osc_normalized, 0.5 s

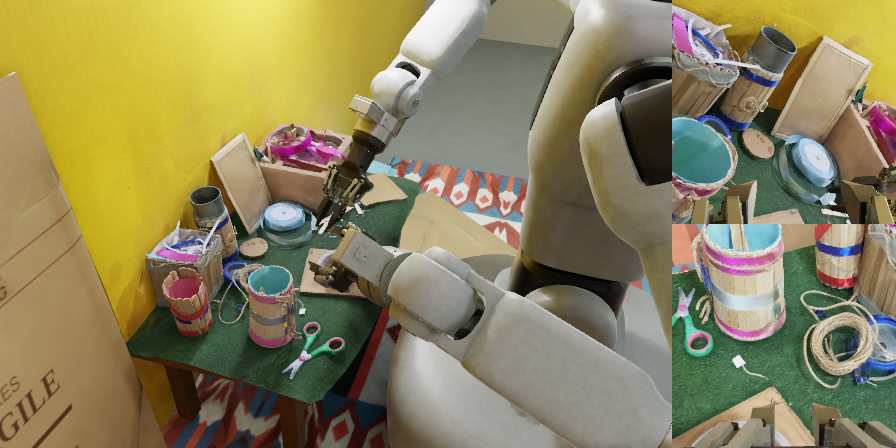R 439 -51 109, 26 69 -68, 94 -35 0, 23. L 378 125 210, 67 -60 -44, -29 -75 59, 55. Camera 136 758 789, 26 -74 -62, -95 -33 0

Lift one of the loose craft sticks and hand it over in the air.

[-0.046, -0.407, -0.128, -0.016, -0.001, -0.130, 0.55, 0.148, -0.390, 0.068, -0.304, 0.099, -0.042, 0.25]
